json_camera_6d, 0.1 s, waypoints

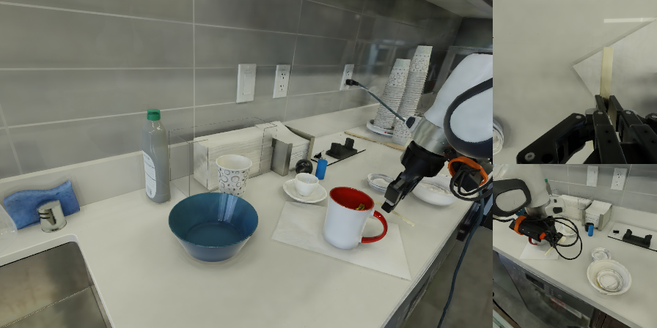R 337 98 625, -20 79 57, -77 23 -59, 11. Camera 393, 8 -90 -43
{"arm": {"position": [0.337, 0.098, 0.625], "rotation": [0.601, 0.561, -0.569, -0.774, 0.231, -0.590], "gripper": 0.011}}

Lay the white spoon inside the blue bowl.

{"arm": {"position": [0.339, 0.083, 0.608], "rotation": [0.601, 0.558, -0.572, -0.772, 0.219, -0.597], "gripper": 0.000}}
